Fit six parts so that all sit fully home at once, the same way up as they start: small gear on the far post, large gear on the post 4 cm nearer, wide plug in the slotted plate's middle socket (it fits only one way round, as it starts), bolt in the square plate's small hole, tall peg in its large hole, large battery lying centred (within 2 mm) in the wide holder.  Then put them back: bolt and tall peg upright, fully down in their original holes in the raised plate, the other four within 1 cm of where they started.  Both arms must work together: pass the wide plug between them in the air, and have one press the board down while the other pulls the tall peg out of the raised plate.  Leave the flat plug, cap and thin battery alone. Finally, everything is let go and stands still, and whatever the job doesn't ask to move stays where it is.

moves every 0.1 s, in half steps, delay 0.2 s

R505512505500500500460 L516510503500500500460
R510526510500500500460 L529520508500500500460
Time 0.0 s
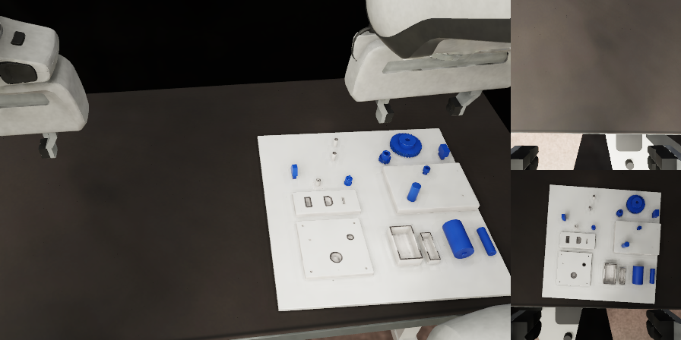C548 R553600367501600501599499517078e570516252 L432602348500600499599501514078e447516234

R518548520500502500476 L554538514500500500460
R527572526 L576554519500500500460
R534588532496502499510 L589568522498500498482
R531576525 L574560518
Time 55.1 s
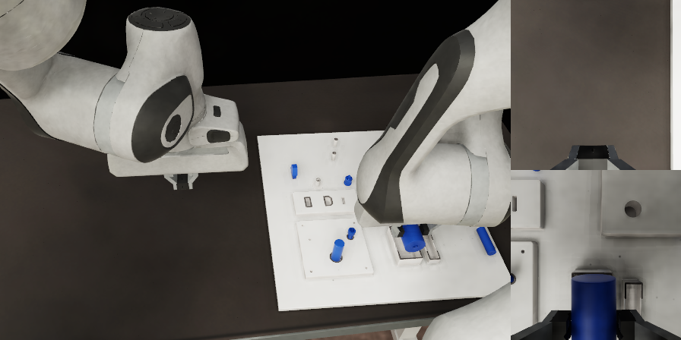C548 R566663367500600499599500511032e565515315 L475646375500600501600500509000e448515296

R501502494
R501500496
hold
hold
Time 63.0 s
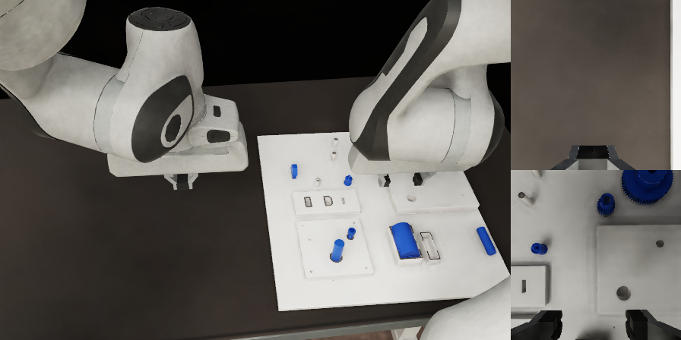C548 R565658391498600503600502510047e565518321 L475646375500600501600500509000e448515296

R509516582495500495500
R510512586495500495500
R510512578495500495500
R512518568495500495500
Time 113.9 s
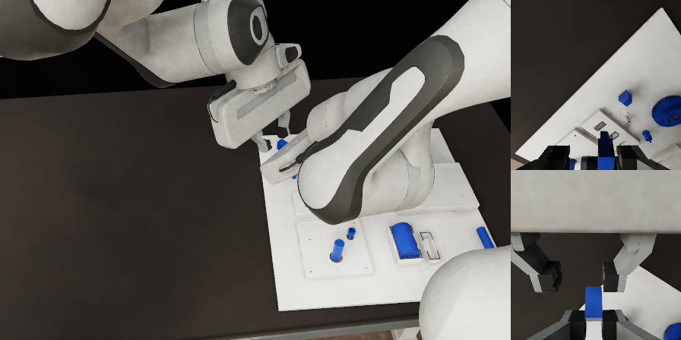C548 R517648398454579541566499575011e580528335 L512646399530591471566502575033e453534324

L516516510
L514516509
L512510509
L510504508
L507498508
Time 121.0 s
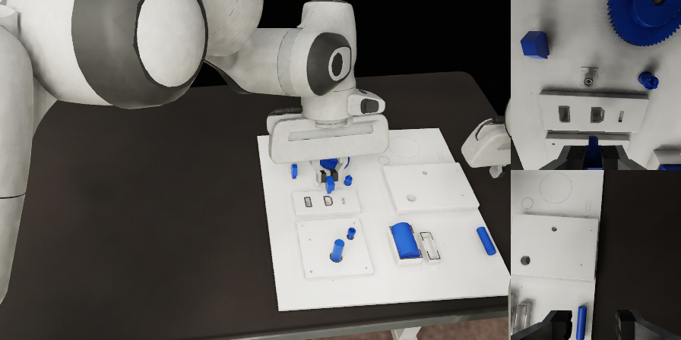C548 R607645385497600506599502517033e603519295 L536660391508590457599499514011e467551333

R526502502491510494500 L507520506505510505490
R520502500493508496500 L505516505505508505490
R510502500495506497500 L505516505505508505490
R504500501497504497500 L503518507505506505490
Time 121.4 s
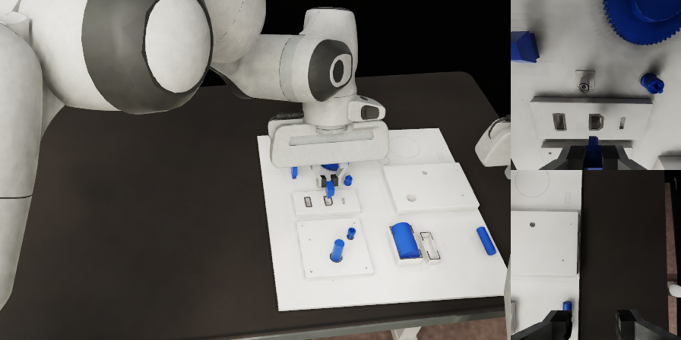C548 R613646385499600502599501512033e603519296 L536663391507590456599498512011e468553335

L501518506505506505490
R496502501 L501518506505504505490
R496502501 L501516506505504505490
R496502501 L500514508507504506490
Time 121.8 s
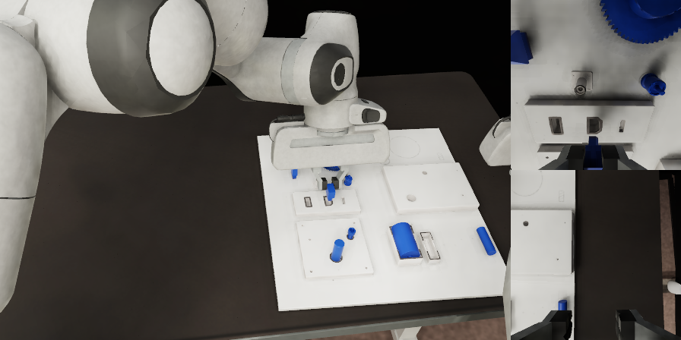C548 R614646385500600501599500511033e603519296 L536665390506589456599498511011e468554335

R496500501 L502512509507504506490
L502512509507504504490
L502512509507504504490
L502512509507504504490
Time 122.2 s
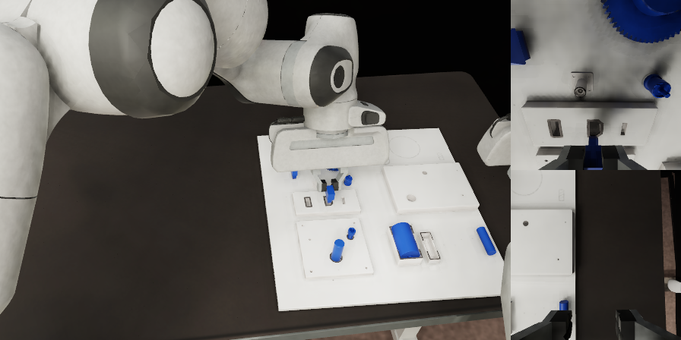C548 R613646385500600500599500510033e602519297 L536666390506589455599499511011e468555335

L502512509507504504490
L502512509507504504490
R498502500 L502512509507504504490
R496502501 L503510507505502503490
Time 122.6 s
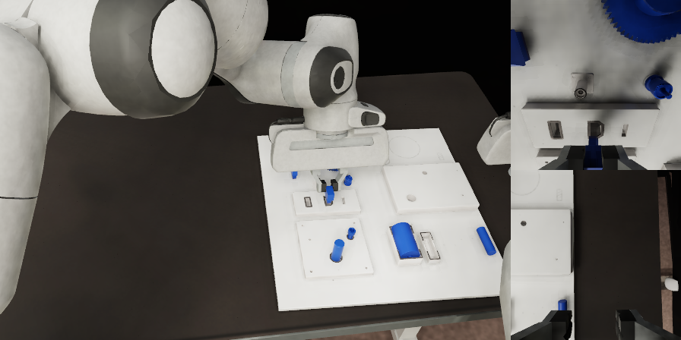C548 R614645385502600499600499510033e600518298 L536666390505589456599499510011e468555335

R496502501 L501506504
R496502501 L500504502
R496502499
R496502499
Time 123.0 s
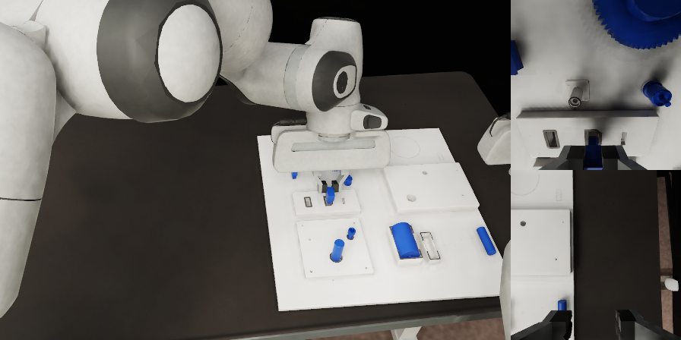C548 R614645385502600499600499510033e600518298 L537668391504591458600500508011e469556335

R496504499
R496504499
R496502499
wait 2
L500500500
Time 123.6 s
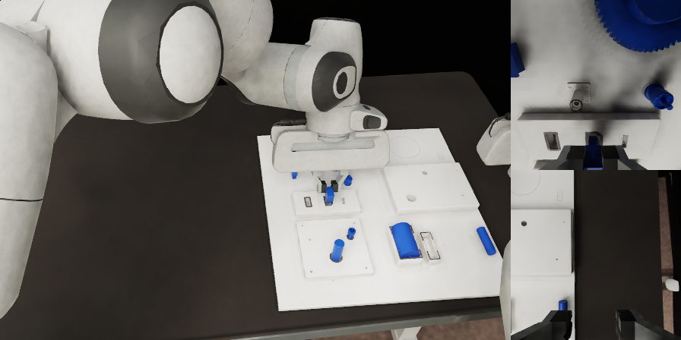C548 R614646385501600499600499510033e600518298 L537668391504591458600500509011e470556335

hold
hold
hold
hold
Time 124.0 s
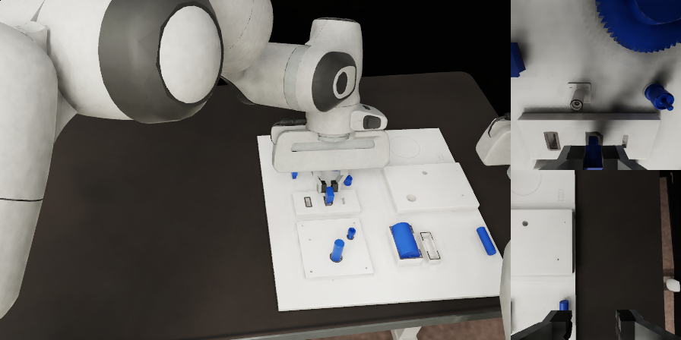C548 R613646385501600500600499510033e601518298 L537668391503591458600500509011e470556335

hold
hold
hold
L500502500
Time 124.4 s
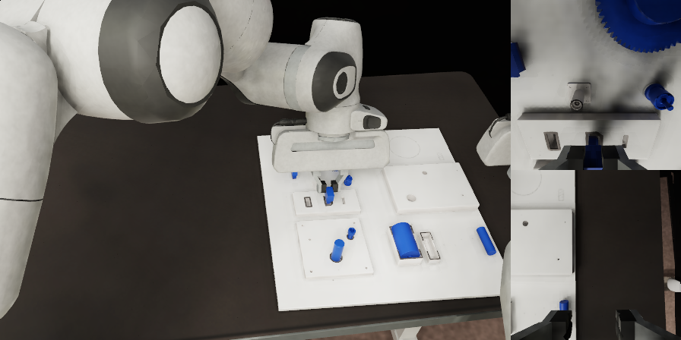C548 R613646385500600500600500510033e601518298 L537668391503591458600500509011e470556335

hold
hold
hold
hold
hold
L502502500
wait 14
L500502500
hold
hold
L500504500
L500504500
hold
hold
hold
hold
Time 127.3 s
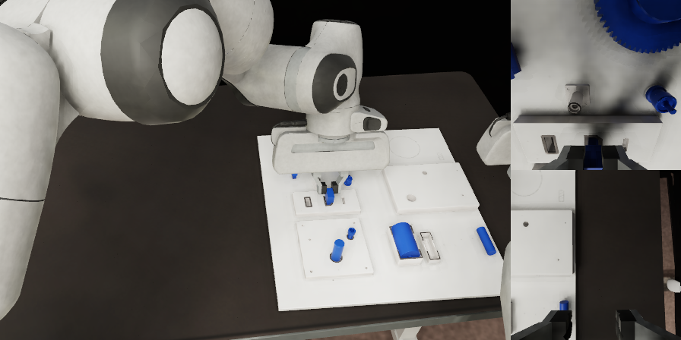C548 R613646385500600500600500510033e601518298 L537669391503591458600500509011e470557336

hold
L500502500
L498504500
L498506500
L498508500
L498508500
L498508500
L498508500
L498506500
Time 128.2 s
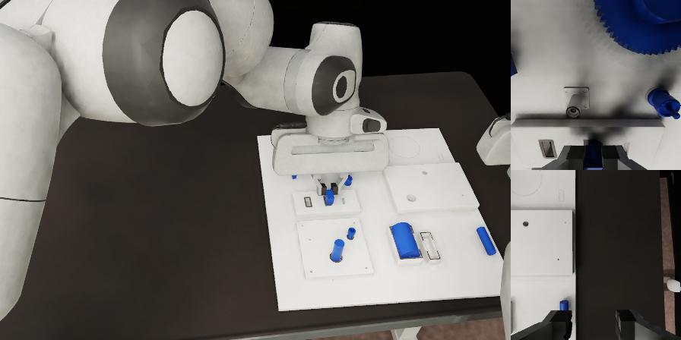C548 R613646385500600500600500510033e601518298 L537670391504591458600500509011e470557336

L498506500
L498506500
L498504500
hold
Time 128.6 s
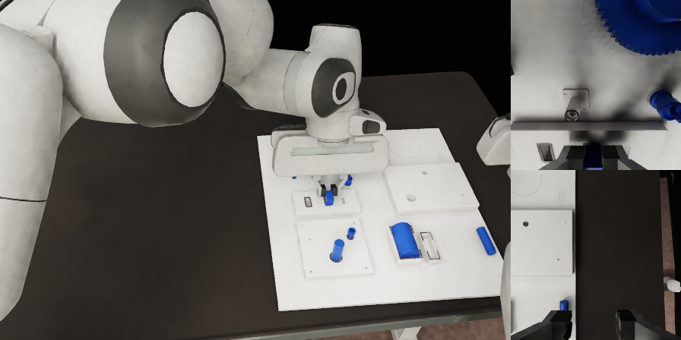C548 R613646385500600500600500510033e601518298 L537671391504591458600500509011e470558336

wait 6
R500500500500500500519 L498504500498500500517
R500500500500500500519 L498504500498500500517
R500500500500500500511 L498504500498500500517
hold
L502496500
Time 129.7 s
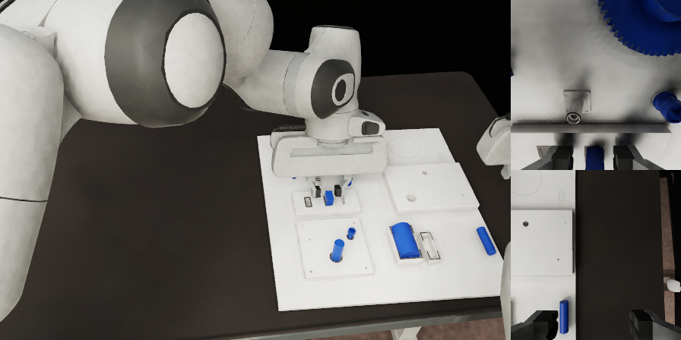C548 R613646385500600500600500510053e601518298 L536671391503591458600500509029e470558336

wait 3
L502496500
L502496500
L500476500
L498456498
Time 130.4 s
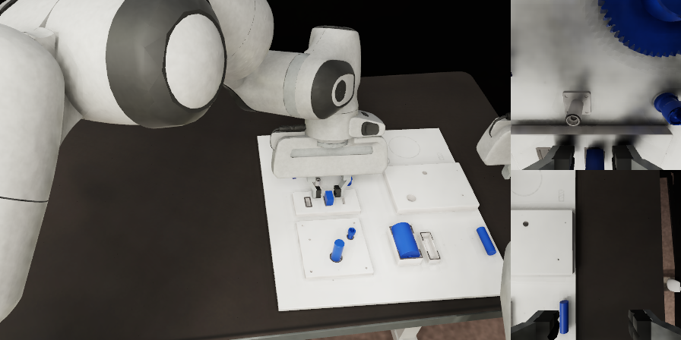C548 R613646385500600500600500510052e601518298 L537671391503591458600500509027e470558336

L475438491504500499500
L451424481508500500500
L444428474508500500500
R491502504 L422436464512500501500
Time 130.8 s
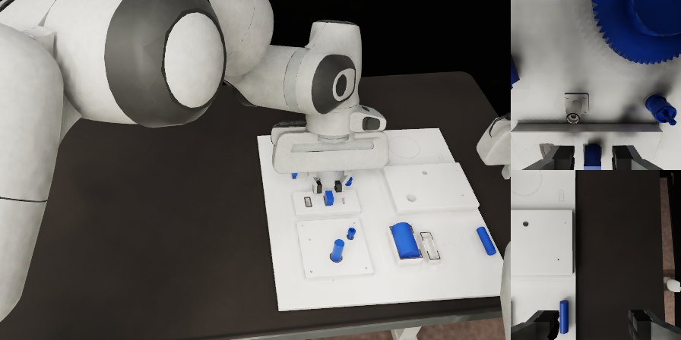C548 R613646385500600500600500510052e601518298 L537669393504591459600500509027e469557336

R479506510 L407448457516500501500
R470508514 L394458452518500500500
R473508512 L406468453516500501500
R456514521 L404466452516502501500
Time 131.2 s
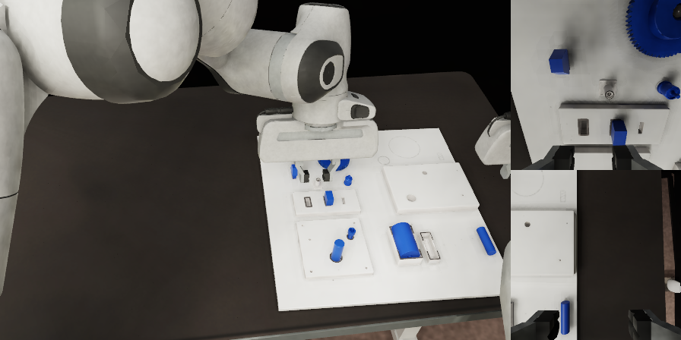C548 R612646385500600500599500511052e601518298 L529661392503593464600500510027e465547331

R441520526 L402466452518502502500
R425526535 L396464451520502502500
R438522531 L412468454518502502500
R435524535 L410466454518502502500
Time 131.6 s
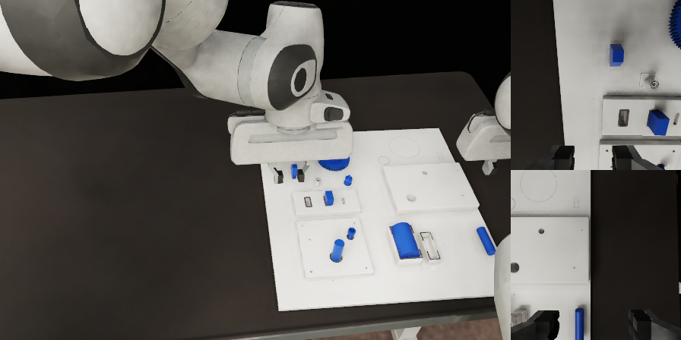C548 R605647388501600499599500510052e600519301 L517658389503596471599500510027e460537326

R435526537 L406466453520504502500
R426530541 L398466451520504502500
R437530535503502505500e519524545 L410470454518504504500
R433532536503502505500e518526549 L406470453518502504500
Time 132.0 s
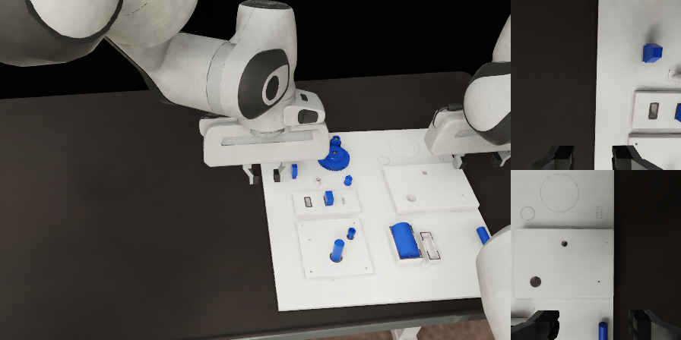C548 R594648393503600499599497511052e598519307 L507655386503598478599499511027e456530319

R430532538 L402468452520502504500
R421534542 L394468450521504505500
R433530536503500505500 L408470453519504506500
R430532538503500507500 L406470451519504506500
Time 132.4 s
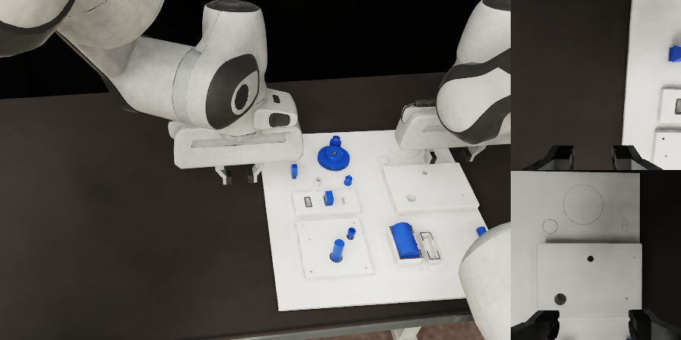C548 R584651397503600499599497510052e598521313 L496652383503599486599498511027e453524312

R430534538 L408470451519504506500
R426538541 L402470450521504505500
R437536535 L416474453518504504500
R433538536e501538562 L438480458513504505500
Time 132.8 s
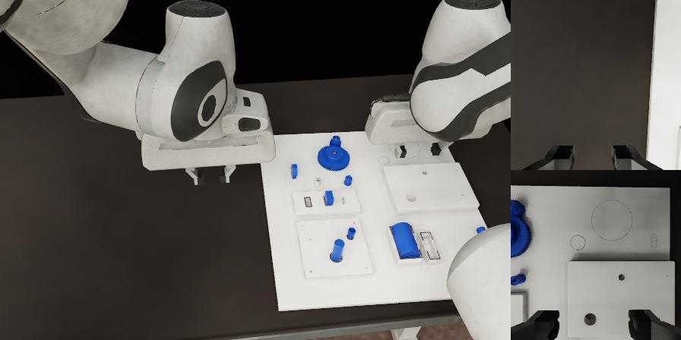C548 R573653402502600500599498511052e598524320 L485649380502600494599499511027e450519304

R430538538e494540564 L461486465507502504500
R424540541 L476490470505502503500
R435536535 L483494476503504503500
R433538536 L483496476503504503500
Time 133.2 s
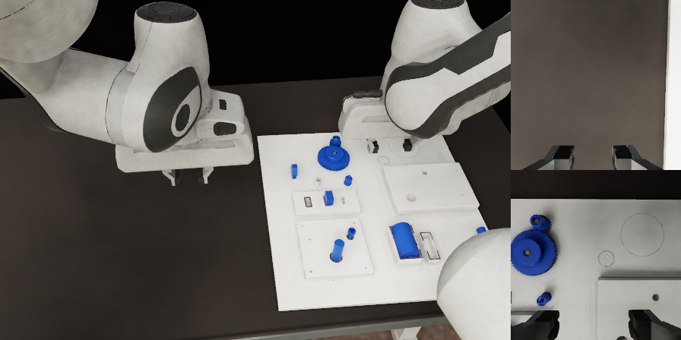C548 R562655407501600500599499511052e596528327 L478647378501600498599499511027e449516299

R435542537 L483496476
R437544537 L484496478
R444542533 L487494483
R457550527 L492494490
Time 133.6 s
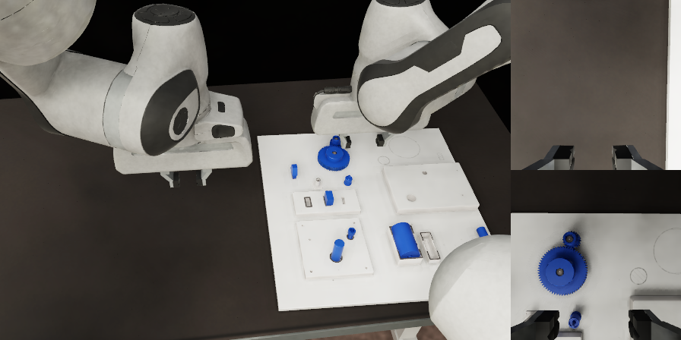C548 R551657412501600501599499511052e593531333 L477647377501600499600499510027e449516298

R471554522 L499496496
R480556516
R485554513 L505502503
R487548512 L503504503
